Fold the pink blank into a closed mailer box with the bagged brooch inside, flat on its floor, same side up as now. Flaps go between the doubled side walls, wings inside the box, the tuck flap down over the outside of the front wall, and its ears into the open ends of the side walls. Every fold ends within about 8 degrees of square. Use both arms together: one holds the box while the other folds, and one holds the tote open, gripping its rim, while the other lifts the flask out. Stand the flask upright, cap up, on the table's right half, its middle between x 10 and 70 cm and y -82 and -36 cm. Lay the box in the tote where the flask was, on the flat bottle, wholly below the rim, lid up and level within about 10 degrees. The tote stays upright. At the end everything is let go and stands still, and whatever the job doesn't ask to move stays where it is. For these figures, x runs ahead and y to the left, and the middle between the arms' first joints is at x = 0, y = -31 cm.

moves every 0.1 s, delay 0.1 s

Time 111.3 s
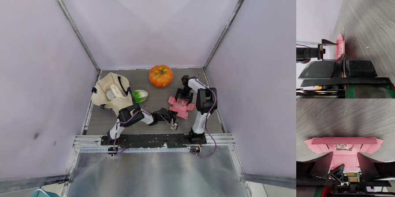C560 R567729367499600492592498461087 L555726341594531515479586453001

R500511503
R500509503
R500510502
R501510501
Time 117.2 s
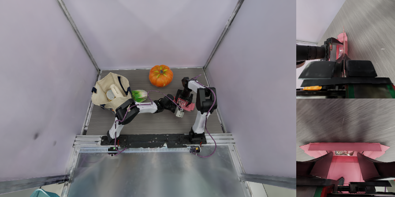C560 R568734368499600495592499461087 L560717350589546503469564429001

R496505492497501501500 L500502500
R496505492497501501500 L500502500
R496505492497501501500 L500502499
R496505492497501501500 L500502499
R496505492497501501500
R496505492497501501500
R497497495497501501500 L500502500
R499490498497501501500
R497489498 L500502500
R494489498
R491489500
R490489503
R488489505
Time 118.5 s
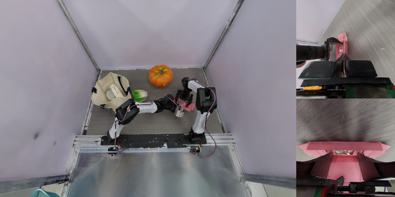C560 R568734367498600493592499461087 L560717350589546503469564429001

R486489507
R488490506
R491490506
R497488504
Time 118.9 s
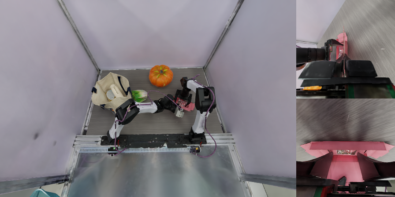C560 R566734368498600493592499461087 L560717350589546503469564429001

R500486503
R501475504
R500463506
R499459507
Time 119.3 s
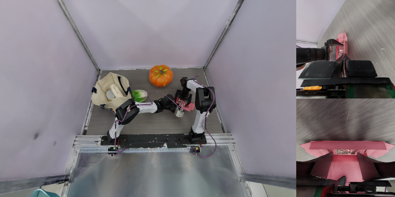C560 R566733367498600492592498461087 L560717350589546503469564429001

R499460505
R495469509503501499483
R490474517506501498483
R484477532510501497460
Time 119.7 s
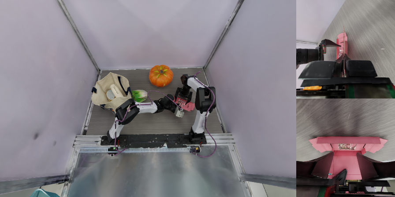C560 R565727370498600492592498461077 L560717350589546503469564429001

R480481539512501496464
R480487539511501495472
R486490528508502495493
R490490527509503495464
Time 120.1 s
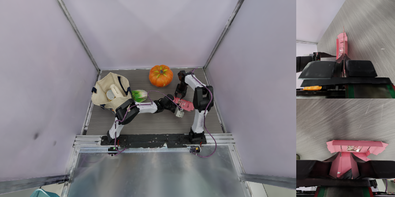C560 R560724379499600500593501462036 L560717350589546503469564429001

R493488526509503495465
R492487527510503495478
R491487526509502495500
R492488522508502496500
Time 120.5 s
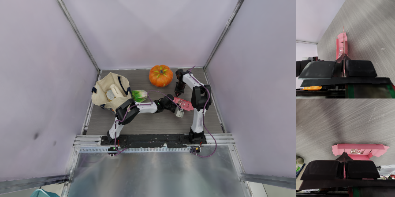C560 R558724384502600504592500461000 L560717350589546503469564429001

R493488521508502496500
R494488518507502497500
R495487519508502497500
R494487519508502497500
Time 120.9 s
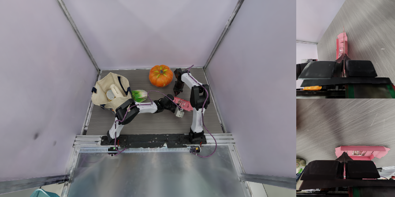C560 R556725387504600506592499461000 L560717350589546503469564429001

R495487518508502497500
R495487515507502497500
R496487513506501497500
R497487512506501498500
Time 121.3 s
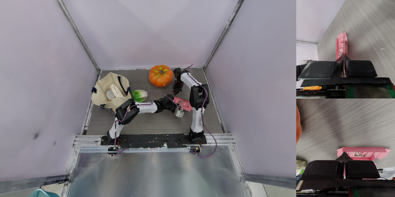C560 R555725389505600508592499461000 L560717350589546503469564429001

R497487511506501498500
R498487510505501498500
R498487510505501498500
R498488509505501498500
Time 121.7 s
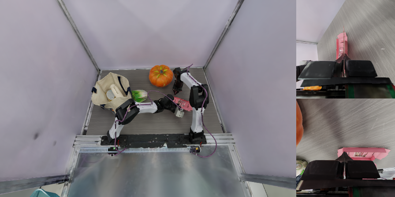C560 R555724390505599510592499461000 L560717350589546503469564429001

R499492504503501499500
R500497500
R501497500
R501497499
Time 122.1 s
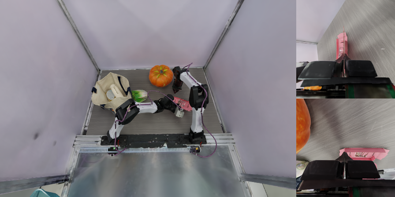C560 R554722392507599513592499460000 L560717350589546503469564429001

R501497499
R500497500
R500497500
R500497500
R500497500
R500498500
R500498500
R500498500
R500498500
R500498499
R500498499
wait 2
R500502499
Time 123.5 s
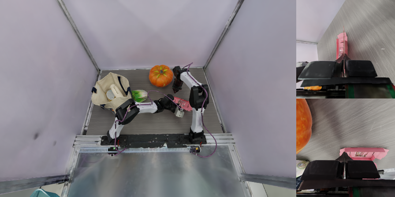C560 R554721392507599514592500460000 L560716350589546503469564429001

R500502499
R500502499
R501513499
R502525499
R502533499
R500535499
R496526498
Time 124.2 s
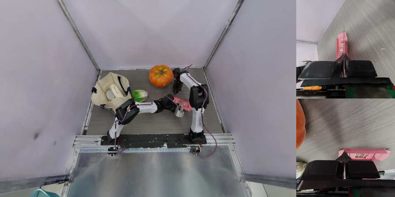C560 R555726390507599513592499460000 L560716350589546503469564429001

R493519494
R494514491
R494507490
R494502490
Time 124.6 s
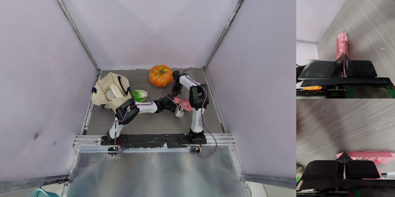C560 R555731388507599511592498460000 L560716350589546503469564429001

R495500490
R497501487
R499503485
R500505484
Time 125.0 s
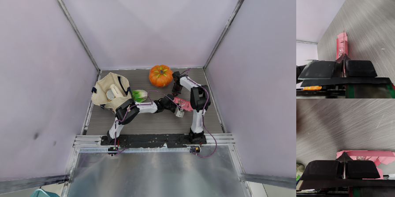C560 R554730387506598516591501459000 L560716351589546503469564429001

R502506483496499499500
R502507483495499498500
R501508483494498498500
R499507484494498498500
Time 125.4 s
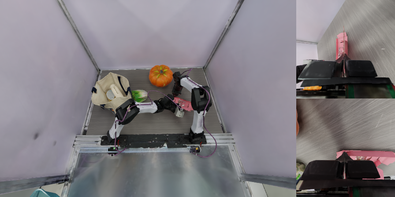C560 R554729387505598519591503459000 L560717351589546503469564429001

R497506485493498498500
R496496486493499498500
R495485486493499498500
R495481486493499499500
R495480487494499499500
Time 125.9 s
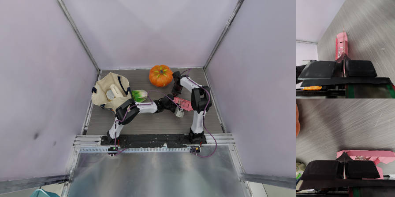C560 R554727386506598518591502459000 L560717351589546503469564429001

R506487490496499499500
R516490494
R530493497
R541496497
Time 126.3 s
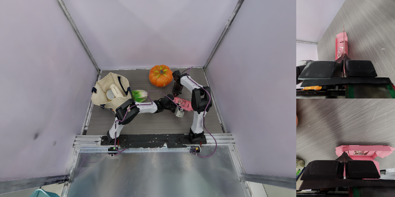C560 R555723384507599515592500460000 L560717351589546503469564429001

R540501494
R540505492497497500500
R538506492497495501500
R533505494498495501500
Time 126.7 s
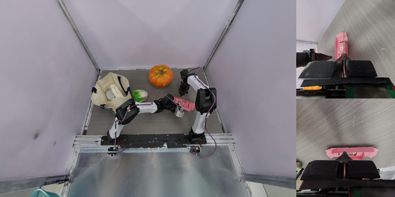C560 R568722383509599514590498457000 L560717351589546503469564429001

R537505495499496502500
R539504497500496502500
R533504497500495502500
R527512498500495501500
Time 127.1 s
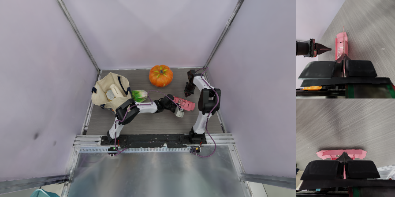C560 R580722381508599513590498457000 L560717351589546503469564429001

R519520498500495501500
R511528498500495502500
R506531500501495502500
R510525497501496502500
